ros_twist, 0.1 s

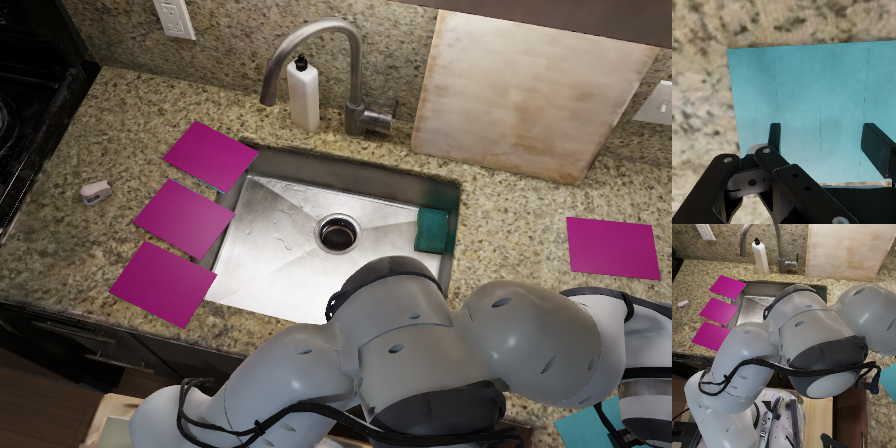R 168 -656 34, 1 -3 -100, -41 91 -3, 60. Camera -3 -165 1023, 46 5 -89, 12 -99 0

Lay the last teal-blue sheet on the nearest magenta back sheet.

twist: {linear: {x: 0.004, y: -0.004, z: -0.001}, angular: {x: -0.04, y: 0.01, z: -0.01}}
gripper: {position: 0.060}
